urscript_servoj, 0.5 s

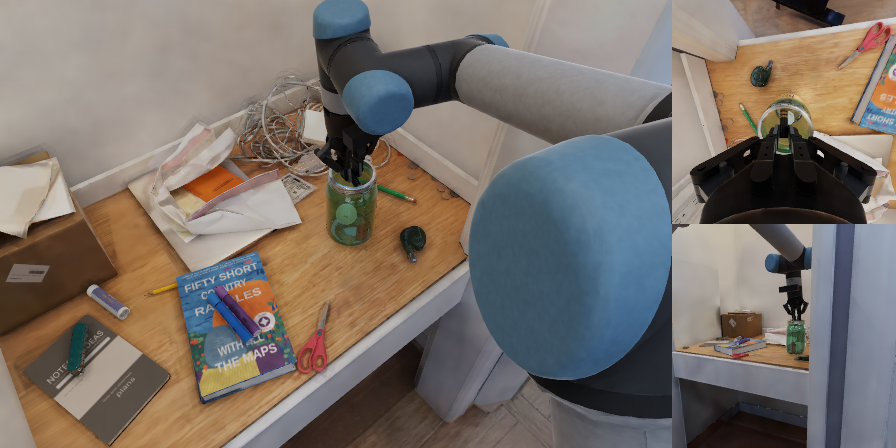R joints -180 -53 74 -112 -95 164, 727 118 170, 3 -9 -100, -27 96 -10, 14. Camera 145 342 759, 61 -20 -76, -32 -95 0
servoj([-3.1329, -0.9284, 1.2895, -1.9576, -1.6607, 2.8708])
rq_move(213)

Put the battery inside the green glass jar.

servoj([-3.1344, -0.9212, 1.3092, -1.9847, -1.6599, 2.8716])
rq_move(247)
